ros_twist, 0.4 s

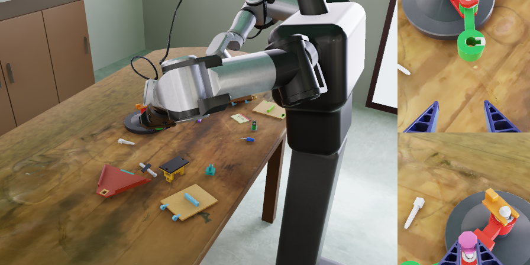R 517 32 115, 77 36 -53, 43 -90 1, 15. L 436 147 94, 47 -53 -71, -75 -66 0, 43. Camera -241 1130 788, 40 -76 -51, -88 -47 0

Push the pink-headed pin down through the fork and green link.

right_twist: {linear: {x: -0.001, y: -0.003, z: -0.025}, angular: {x: 0.00, y: 0.00, z: 0.00}}
right_gripper: {position: 0.000}
left_twist: {linear: {x: 0.000, y: 0.000, z: 0.000}, angular: {x: 0.00, y: 0.00, z: 0.00}}
left_gripper: {position: 0.044}
